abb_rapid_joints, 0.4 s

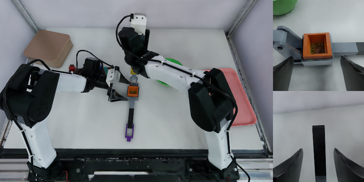R joints 39 125 98 7 44 16, 528 -7 178, 97 -10 -24, -10 -99 -2, 50. L joints -18 119 58 13 73 47, 339 38 44, -10 -97 -22, -99 11 -2, 84. Camera 1 4 715, 44 -2 -90, 0 -100 2
T_ROB_R: MoveAbsJ [39.5,125.4,97.8,7.1,43.8,15.9], vmax, fine, tool0;
T_ROB_R: g_MoveTo 50.2;
T_ROB_L: MoveAbsJ [-18.4,119.5,57.9,13.2,72.6,47.4], vmax, fine, tool0;
T_ROB_L: g_MoveTo 83.9;

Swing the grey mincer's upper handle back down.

T_ROB_R: MoveAbsJ [38.9,126.3,98.5,6.8,42.1,14.4], vmax, fine, tool0;
T_ROB_R: g_MoveTo 49.6;
T_ROB_L: MoveAbsJ [-18.6,120.0,56.0,17.4,71.1,44.4], vmax, fine, tool0;
T_ROB_L: g_MoveTo 84.4;
